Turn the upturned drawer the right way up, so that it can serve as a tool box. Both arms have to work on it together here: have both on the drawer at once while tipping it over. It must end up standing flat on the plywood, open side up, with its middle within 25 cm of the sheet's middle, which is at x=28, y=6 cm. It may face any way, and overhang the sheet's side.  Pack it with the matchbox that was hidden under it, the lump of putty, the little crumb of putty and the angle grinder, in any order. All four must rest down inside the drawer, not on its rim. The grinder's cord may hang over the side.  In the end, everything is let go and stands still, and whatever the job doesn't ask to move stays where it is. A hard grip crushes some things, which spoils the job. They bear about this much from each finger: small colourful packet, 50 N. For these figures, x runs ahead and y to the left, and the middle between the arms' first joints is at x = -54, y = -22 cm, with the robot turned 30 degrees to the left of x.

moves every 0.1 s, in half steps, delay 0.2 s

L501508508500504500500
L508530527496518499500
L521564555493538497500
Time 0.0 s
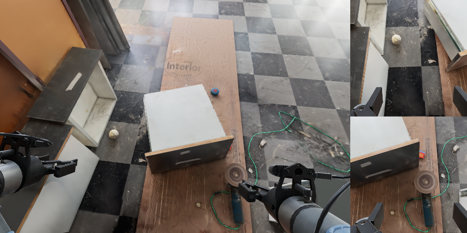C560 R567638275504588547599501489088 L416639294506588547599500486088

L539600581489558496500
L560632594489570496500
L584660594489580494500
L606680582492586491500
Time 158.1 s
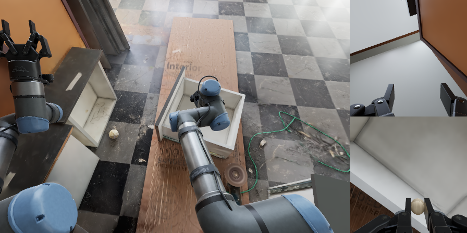C560 R541713363500600500594500533019 L390575378491445583404484479061

R501520530
R501522528
R499514520
R498520514
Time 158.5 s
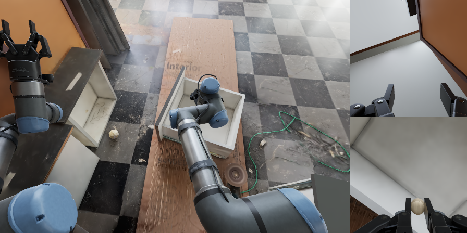C560 R541715367500600500594500533019 L390575378491445583404484479061

R500524514
R501532518
R501532518
R500524512
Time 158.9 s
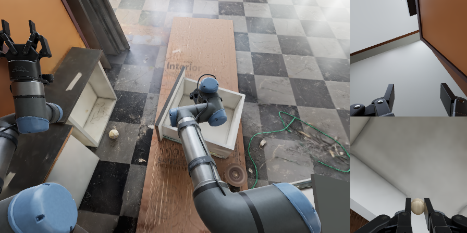C560 R541718370500600500594500533019 L390575378491445583404484479061

R499524508
R499528504
R499536504
R499538504
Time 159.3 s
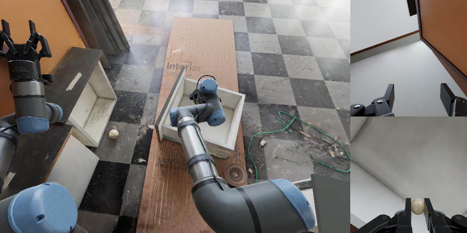C560 R541722372500600500594500533019 L390575378491445583404484479061

R498528502
R500528500
R500532500
R500538500
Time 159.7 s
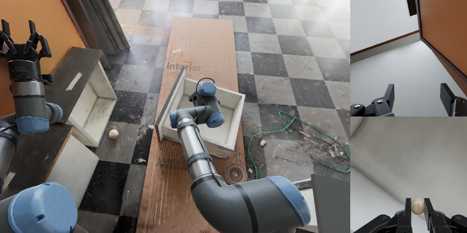C560 R541728372500600500594500533019 L390575378491445583404484479061

R500540500
R500528500
R500528500
R500530500
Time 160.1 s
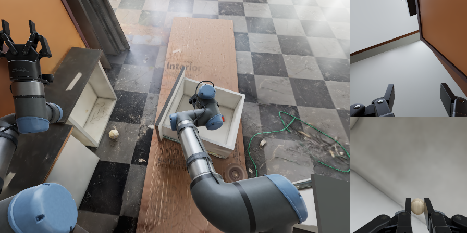C560 R541733372500600500594500533019 L390575378491445583404484479061

R500538500
R500540500
R500530500
R500528500
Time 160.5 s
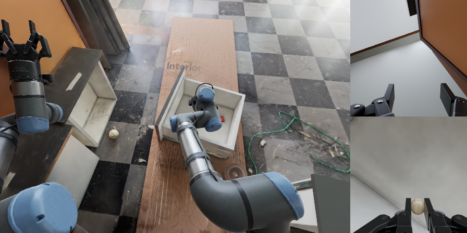C560 R541738372500600500594500533019 L390575378491445583404484479061

R500530500
R500538500
R500540498
R500528498
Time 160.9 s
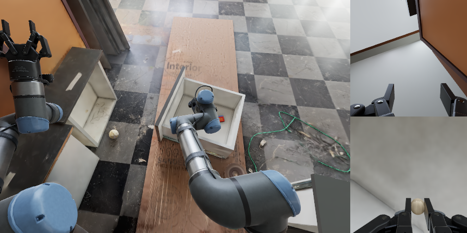C560 R541742372500600500594500533019 L390575378491445583404484479061

R500528498
R500530500
R500538500
R500534500
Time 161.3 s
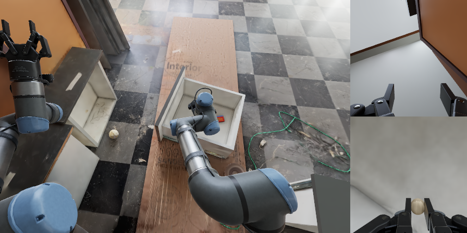C560 R541747372500600500594500533019 L390575378491445583404484479061

R500526500
R500524500
R500524498
R500526498
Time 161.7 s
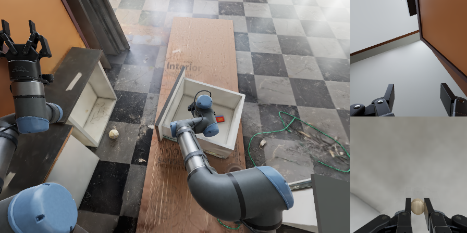C560 R541752372500600500594500533019 L390575378491445583404484479061

R500524498
R500522500
R500518500
R500516500
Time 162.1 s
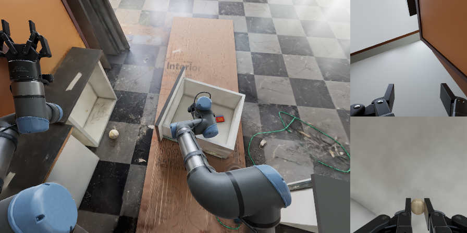C560 R541755372500600500594500533019 L390575378491445583404484479061

R500516500
R500516500
R500516498
R500514498
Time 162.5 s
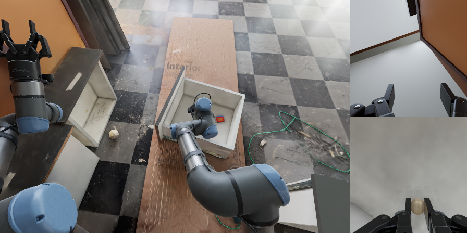C560 R541757372500600500594500533019 L390575378491445583404484479061

R500514498
R500514500
R500512500
R500512500
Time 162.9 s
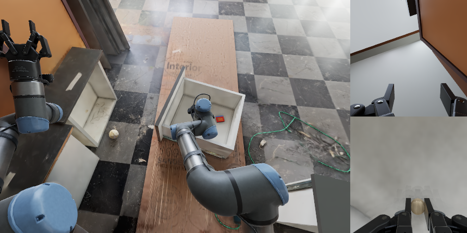C560 R541759372500600500594500533019 L390575378491445583404484479061

R500510500
R500510500
R500510500
R500512500
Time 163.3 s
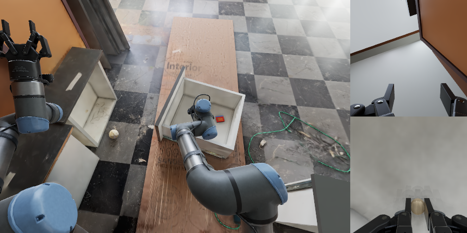C560 R541760372500600500594500533019 L390575378491445583404484479061

R500512500
R500510500
R500510500
R500510500
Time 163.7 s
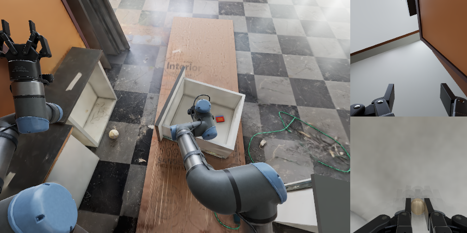C560 R541761372500600500594500533019 L390575378491445583404484479061

R500510500
R500508498
R500506500
R500506498
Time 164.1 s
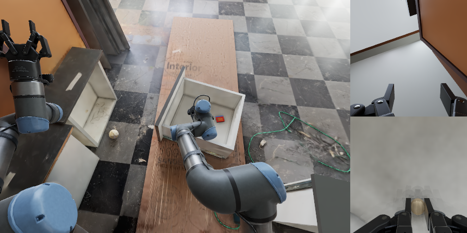C560 R541762372500600500594500533019 L390575378491445583404484479061

R500504500
R500504500
hold
hold
hold
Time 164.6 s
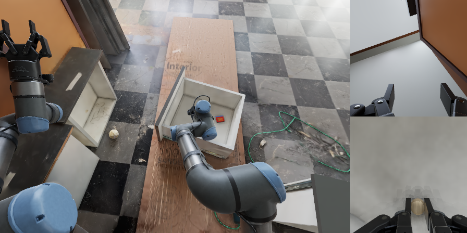C560 R541762372500600500594500533019 L390575378491445583404484479061

hold
R500504500500500500525
R500508500500500500525
R500508500500500500525
R500504500500500500514
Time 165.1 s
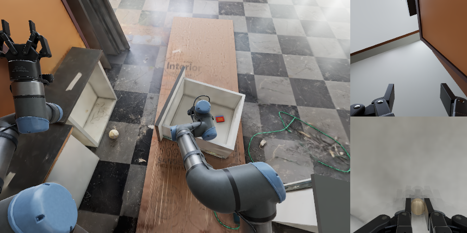C560 R541763372500600500594500533025 L390575378491445583404484479061

R500478500500500500540
R500456500500500500540
R496418503502494502540
R493396507505486505529
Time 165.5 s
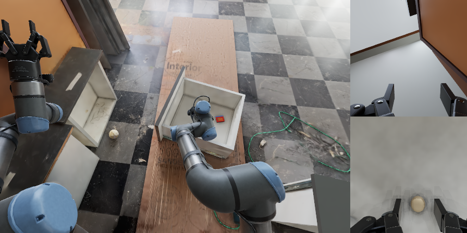C560 R541761372500600500594500533059 L390575378491445583404484479061

R485382510508478509516
R480382515510476511500
R469382521512474510500
R462384526512472510500
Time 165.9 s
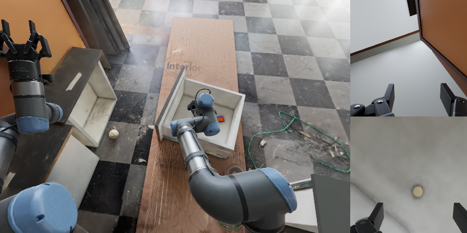C560 R539745373496600502591502542088 L390575378491445583404484479061

R452390532512468512500
R447392537512466514500
R440398540514464514500
R436402543514464514500
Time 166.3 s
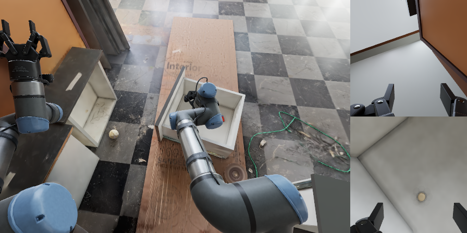C560 R532725378488599508581505558088 L390575378491445583404484479061

R430410544514464514500
R429412548512464514500
R426426546512466512500
R425430549512466512500
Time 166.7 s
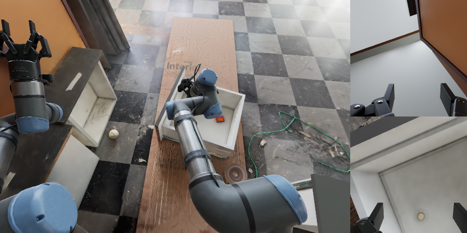C560 R520708386477596513565505575088 L390575378491445583404484479061

R434444541510472511500
R443452538508476509500
R469476519503488504500
R485490506
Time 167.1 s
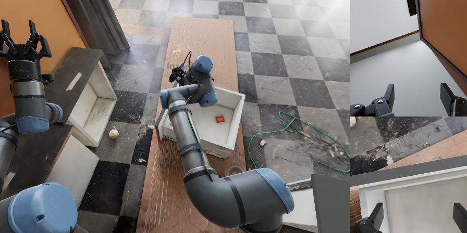C560 R507696395467593514549504587088 L390575378491445583404484479061

R500502498
hold
R478514502502498500500
R416552505502494502500
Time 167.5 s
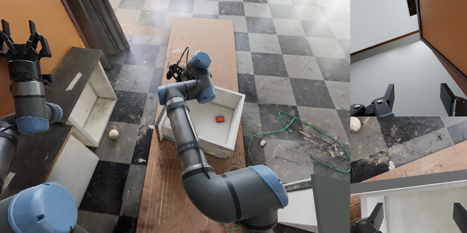C560 R505693397466593514546504589088 L390575378491445583404484479061

R330604503504490501500
R253654487505488503500
R325612484502492502500
R304626463503490504500
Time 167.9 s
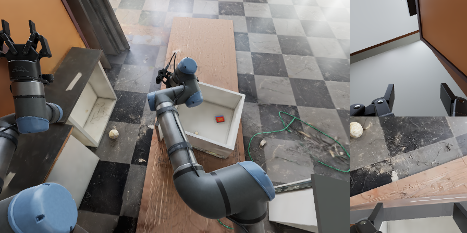C560 R485705397464592514542502591088 L390575378491445583404484479061

R271646438503488506500
R296630442503490504500
R316622426503490504500
R322622411503490506500
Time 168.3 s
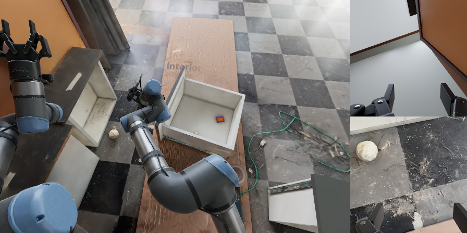C560 R440734388460591514534501594088 L390575378491445583404484479061

R343606418503490506500
R392578432501494504500
R432550454
R443542461
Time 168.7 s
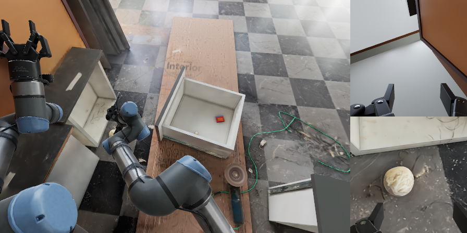C560 R417749376457589513530500595088 L390575378491445583404484479061

R488512490
hold
hold
hold
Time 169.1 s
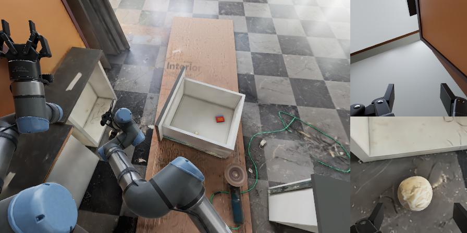C560 R409755371456589513529500596088 L390575378491445583404484479061

R496512501
R490522502502498500500
R485530505
R483526505
R485522505
R484522503
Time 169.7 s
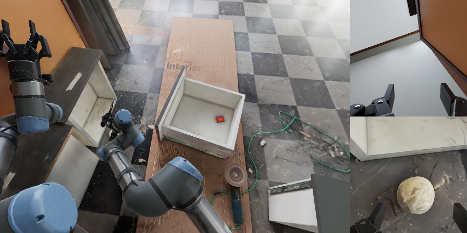C560 R407759371457589513528500596088 L390575378491445583404484479061

R484524503
R483528505
R483528505
R485524505
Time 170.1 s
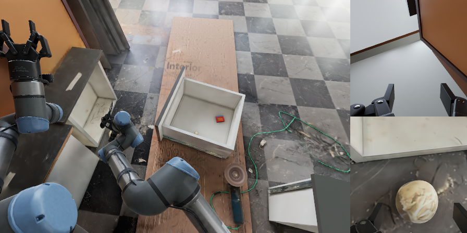C560 R405764372457589513528500596088 L390575378491445583404484479061

R488518502
R490514502
R494508501500500500460
R498502500500500500460
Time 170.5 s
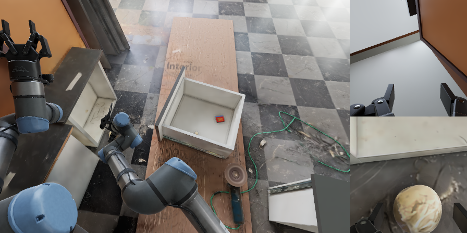C560 R402768372457589513528500596088 L390575378491445583404484479061

R498496500500500500460
R498494500500500500460
R500494500500500500460
R498492500500500500460
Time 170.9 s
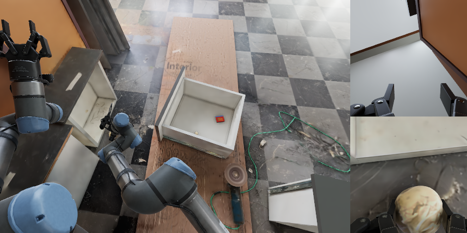C560 R402768372457589513528500596056 L390575378491445583404484479061

R500472500500500500460
R500450502
R523420506
R546406511
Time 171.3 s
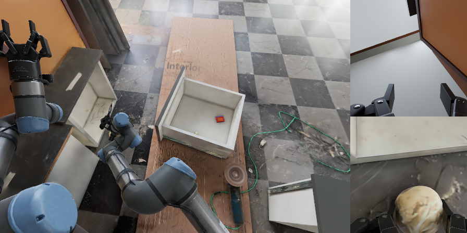C560 R402765372457589513528500596056 L390575378491445583404484479061

R575402514
R584404517
R592410518
R592412518
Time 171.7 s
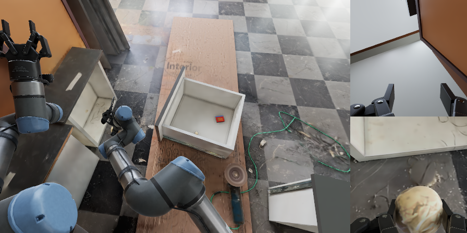C560 R412752374457589513528500596056 L390575378491445583404484479061

R594414517
R596416519
R596416519
R596418519
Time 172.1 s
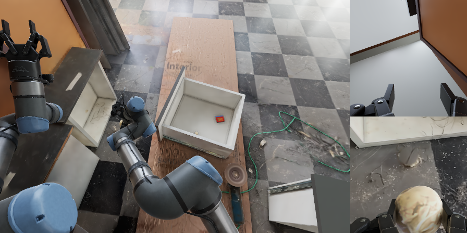C560 R429737377457589513528500596056 L390575378491445583404484479061

R596420519
R598420519
R600420518
R600420516
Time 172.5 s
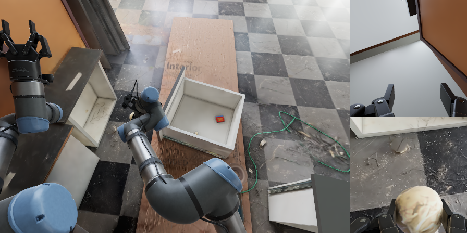C560 R447724381457589513528500596056 L390575378491445583404484479061

R600422518
R600422518
R601420520
R600420518
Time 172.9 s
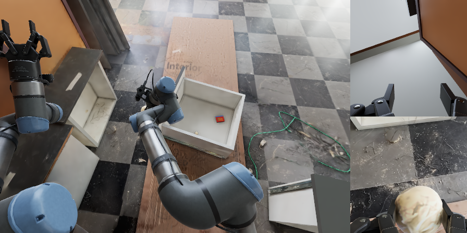C560 R468710384457589512528500596056 L390575378491445583404484479061

R601420520
R601420520
R601420520
R600420518
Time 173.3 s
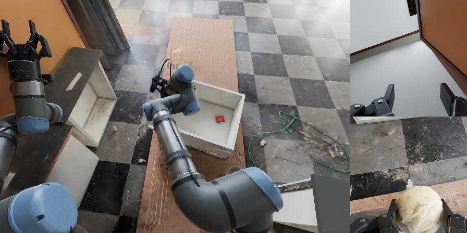C560 R487697387457589512528500596056 L390575378491445583404484479061

R598424517
R594426517
R577438514
R563450512
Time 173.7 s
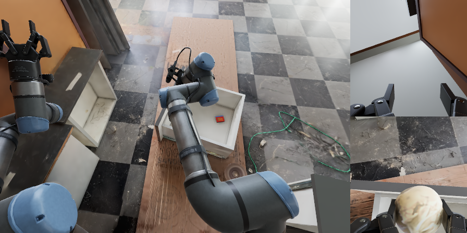C560 R502686390457589512528500596056 L390575378491445583404484479061

R534476507
R515488504
hold
hold
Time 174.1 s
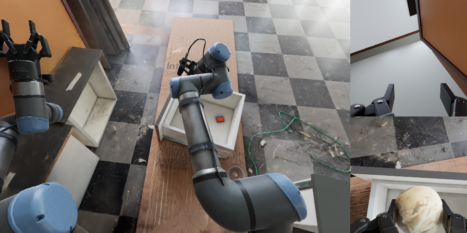C560 R513678392457589513528500596056 L390575378491445583404484479061

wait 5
R499516506
R499566516
R499640529
R499710531
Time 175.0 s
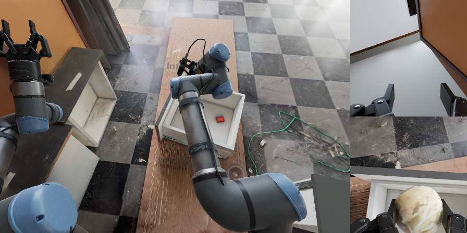C560 R513680393457589513528499596056 L390575378491445583404484479061

R504750524
R507768507
R510762488
R510736472
